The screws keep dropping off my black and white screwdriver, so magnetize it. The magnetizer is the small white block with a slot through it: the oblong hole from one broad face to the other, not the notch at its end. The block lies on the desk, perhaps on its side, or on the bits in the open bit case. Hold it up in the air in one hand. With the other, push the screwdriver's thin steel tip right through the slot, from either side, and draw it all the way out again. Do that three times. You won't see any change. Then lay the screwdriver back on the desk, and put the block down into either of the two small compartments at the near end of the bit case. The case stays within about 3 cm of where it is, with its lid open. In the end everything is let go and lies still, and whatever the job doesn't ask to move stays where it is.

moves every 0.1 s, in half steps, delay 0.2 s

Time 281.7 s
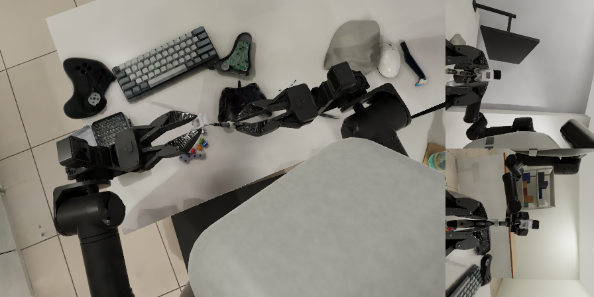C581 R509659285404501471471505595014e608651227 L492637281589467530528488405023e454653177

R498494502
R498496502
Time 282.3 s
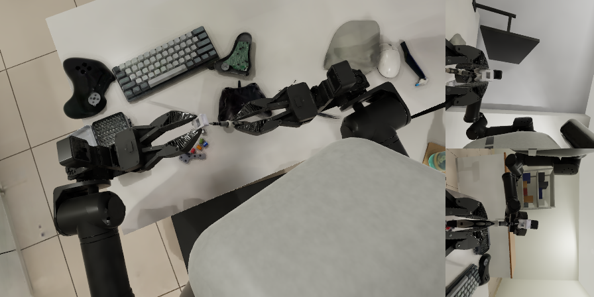C581 R509658285404501471471504596014e608651227 L492637281589467530528489405023e454653177

R498496502
R494492501
R490488498
R487486495
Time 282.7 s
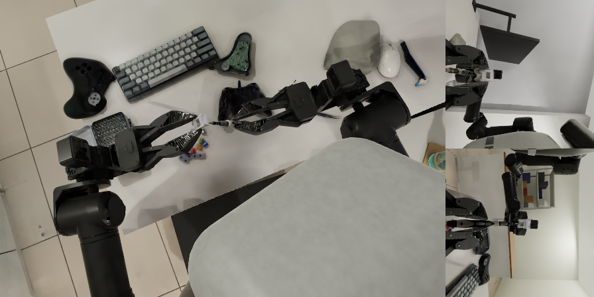C581 R509658286404501471471504596014e608651228 L492637281589467530528489405023e454653177

R487484495e512496511
R487484495e514494511
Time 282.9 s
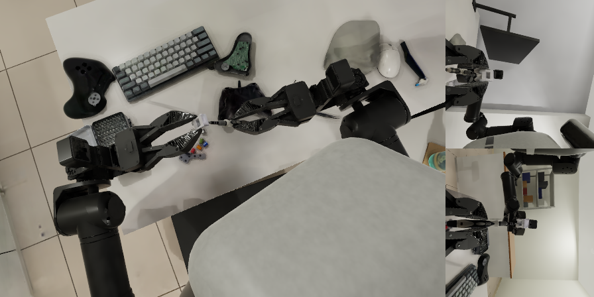C581 R508657286404501471471504596014e608651228 L492637281589467530528489405023e454653177

R489486496
R487484495
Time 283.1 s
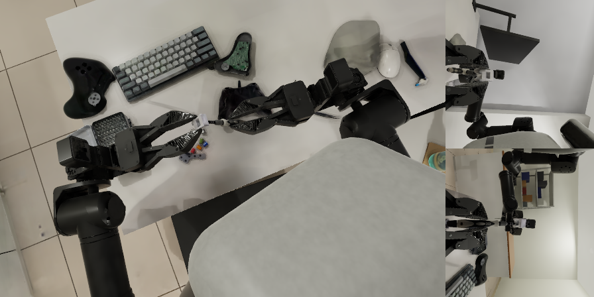C581 R506654285404500471471504596015e609651228 L492637281589467530528489405023e454653177

R487484495
R487484495
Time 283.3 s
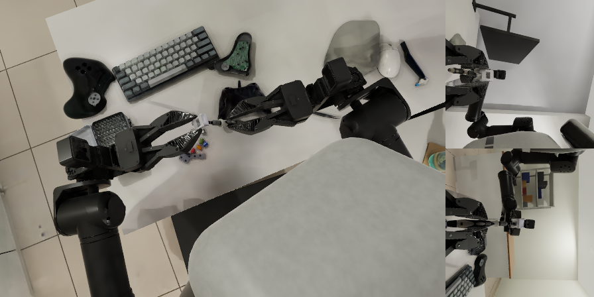C581 R505653285404501471471504596015e609651229 L492637281589467530528489405023e454653177

R491488496
R493490496
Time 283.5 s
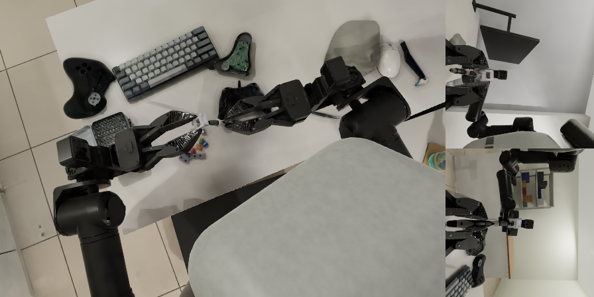C581 R503651284404501471471504596015e609651229 L492637281589467530528489405023e454653177

R496496499
hold
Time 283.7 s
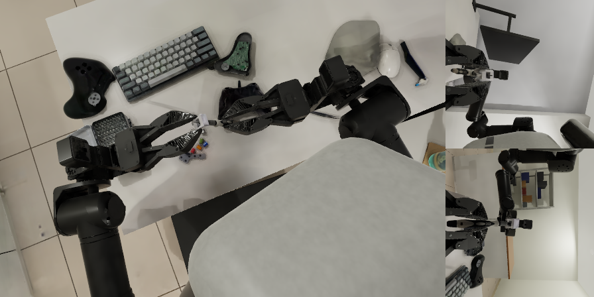C581 R502650284404501471471504596015e609651230 L492637281589467530528489405023e454653177

hold
hold
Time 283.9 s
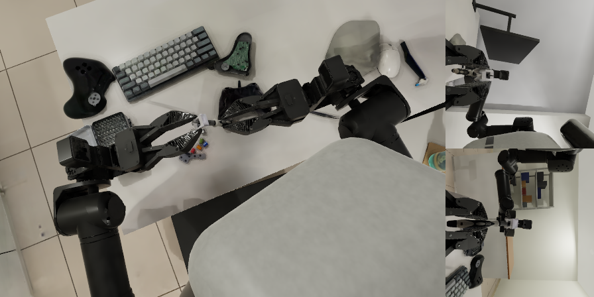C581 R502650284404501471471503596015e609651230 L492637281589467530528489405023e454653177

hold
R508510502
R518518504
R516516503
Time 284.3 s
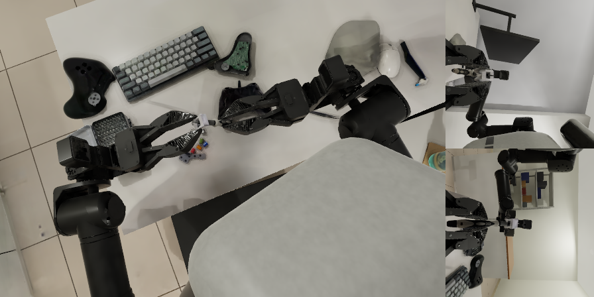C581 R502650284404501470471503595015e609651230 L492637281589467530528489405023e454653177

R516520503
R518524502
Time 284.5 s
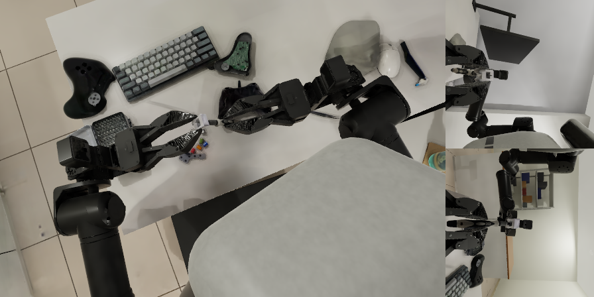C581 R503651285404501470470503595015e609651230 L492637281589467530528489405023e454653177

R522528502
R522528500
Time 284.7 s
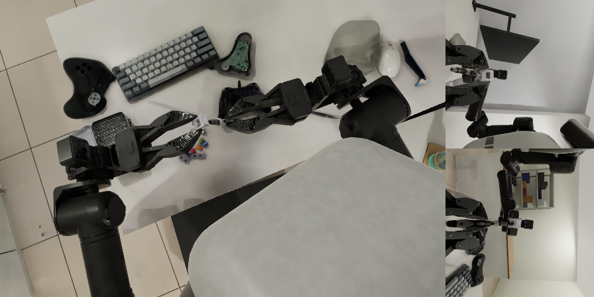C581 R504652285404501470470502595015e609651230 L492637281589467530528489405023e454653177

R522528500
R520528500
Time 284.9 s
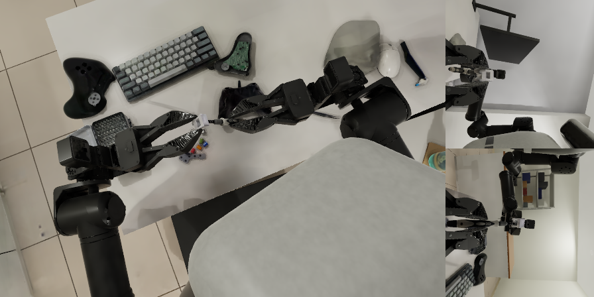C581 R506654286404501470470502596015e609651230 L492637281589467530528489405023e454653177

R507508497
R491490492
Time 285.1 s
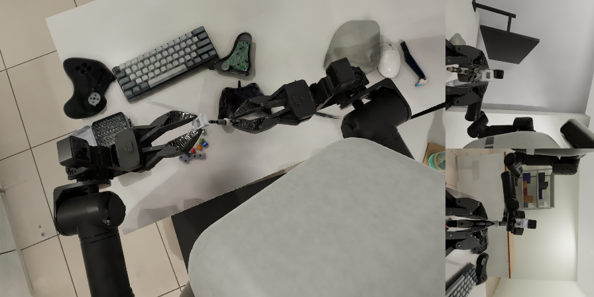C581 R508656286404501470470502596015e609651229 L492637281589467530528489405023e454653177

R480474490
R472468486
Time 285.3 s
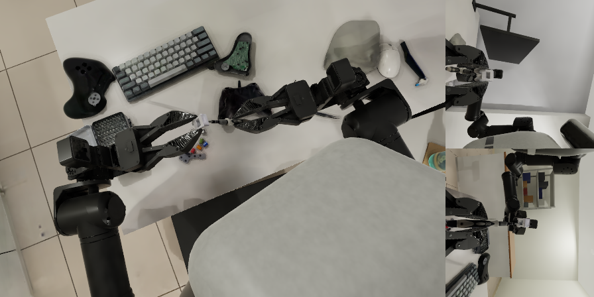C581 R508657286404501471471503596015e609651229 L492637281589467530528489405023e454653177

R476472489
R481476492e506498509
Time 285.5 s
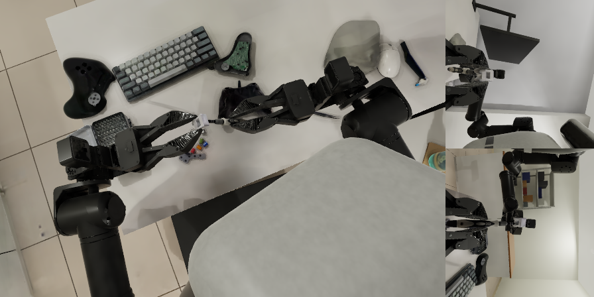C581 R506654285404501471471504596015e609651229 L492637281589467530528489405023e454653177

R498496498e509496506
R512512500
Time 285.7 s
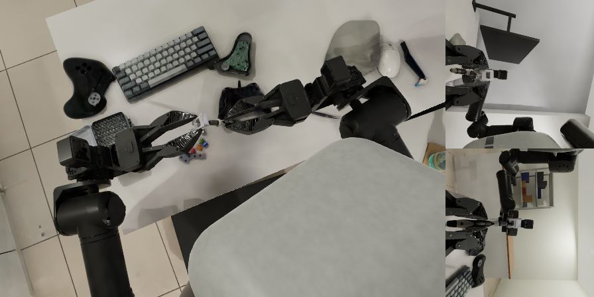C581 R503651285404501471471504596015e609651230 L492637281589467530528489405023e454653177

R518524504
R522526504
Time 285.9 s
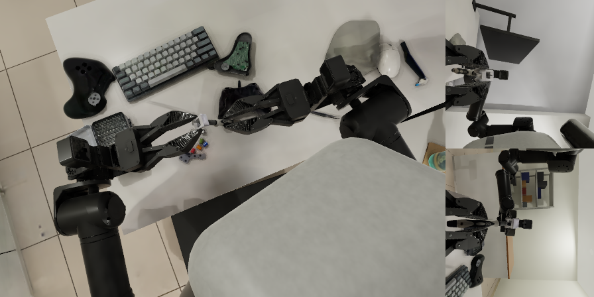C581 R503651284404501471471503596015e610650230 L492637281589467530528489405023e454653177

R522526502
R522528502
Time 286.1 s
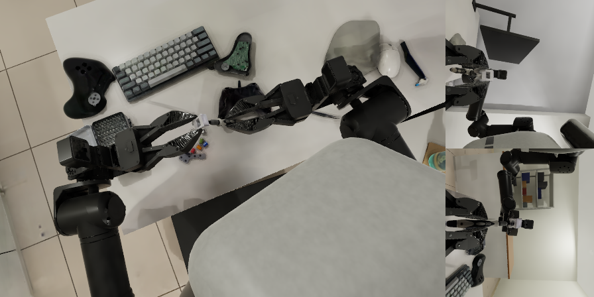C581 R504652285404500470470503595015e610650230 L492637281589467530528489405023e454653177

R520528500
R520526500
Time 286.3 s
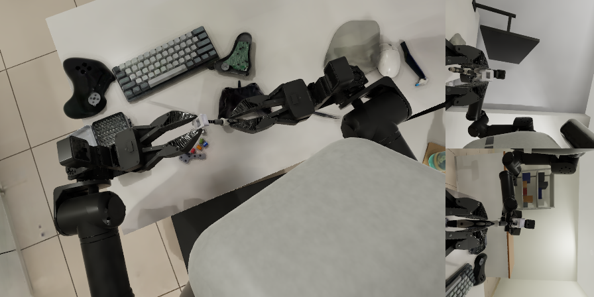C581 R506654286404501470470502596015e610650230 L492637281589467530528489405023e454653177

R507508497
R491492494
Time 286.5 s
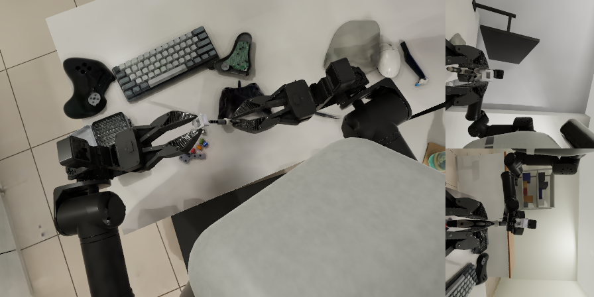C581 R508656286404501470470502596015e611650230 L492637281589467530528489405023e454653177

R478474489
R472468486
